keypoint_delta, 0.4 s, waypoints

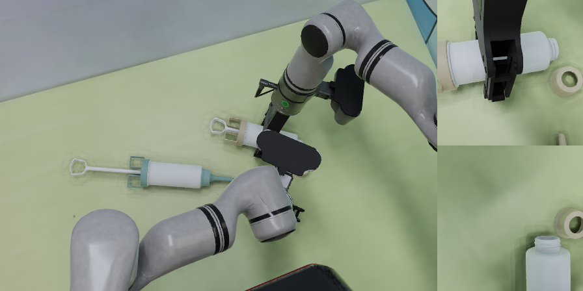R 84 979 298, -21 96 -18, -22 -22 -95, 55. L 111 987 174, 16 97 19, 90 -7 -42, 19. Camera 1007, 0 96 28, 100 0 0

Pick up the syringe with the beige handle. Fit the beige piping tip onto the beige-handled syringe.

R499500502500501508498501499 L501508499496499502504499499
